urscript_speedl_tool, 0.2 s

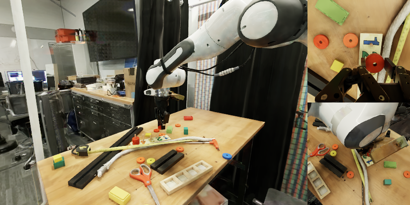R 29 321 775, -2 100 0, 38 1 -92, 35. Camera 406, -1 24 97, 100 4 0

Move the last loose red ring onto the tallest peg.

speedl(in_tool([-0.141, -0.004, -0.011, 0.00, 0.00, 0.00]), a=5)
rq_move(206)
